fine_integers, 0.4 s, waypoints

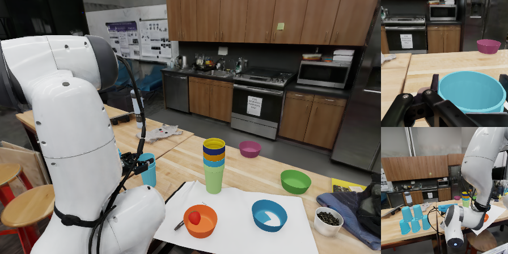R 264 -392 153, -24 -97 -9, -97 24 -1, 75. Camera -299 156 653, 47 -77 -43, -86 -51 -4
26417,-39159,15276,10817,-13914,9947,7478

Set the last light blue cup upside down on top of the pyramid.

25449,-38219,25329,10820,-13916,9939,3943
